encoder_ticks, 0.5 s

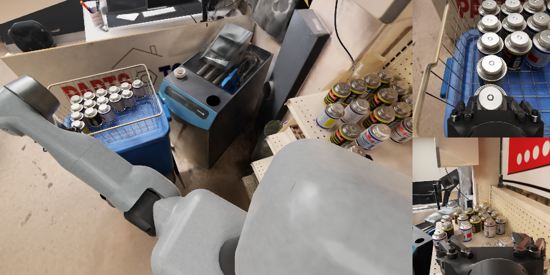R joints 26 -37 -28 84 71 -34 -80, 295 -568 282, 84 48 -27, 49 -87 -1, 89. L joints 63 30 55 -78 -145 8 19, 98 853 -178, 25 38 -89, 78 -62 -5, 45. Camera -26 53 700, 42 24 -87, 50 -87 0
2342,1631,1731,3000,2853,1665,1136,89,2765,2386,2671,1165,404,2138,2266,45

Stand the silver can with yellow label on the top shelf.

2342,1631,1731,3000,2853,1665,1136,89,2762,2457,2675,1138,403,2173,2292,30
